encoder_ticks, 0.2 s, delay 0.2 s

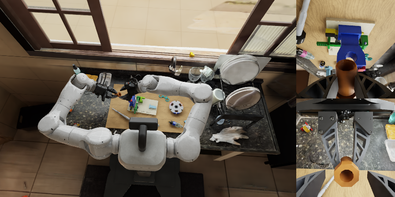R joints 13 -67 -23 -97 89 15 20, 384 179 196, 0 82 -57, 100 0 0, 54. L joints 28 -13 -25 -93 133 -6 76, 384 215 176, 1 -79 -61, 100 1 1, 24. Camera -178 -25 1209, 47 2 -88, 6 -100 1
2201,1285,1787,948,3056,2218,2272,54,2367,1895,1767,990,3564,1974,2912,24

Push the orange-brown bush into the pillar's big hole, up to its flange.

2190,1266,1787,961,3056,2215,2261,54,2367,1895,1767,990,3564,1974,2912,0
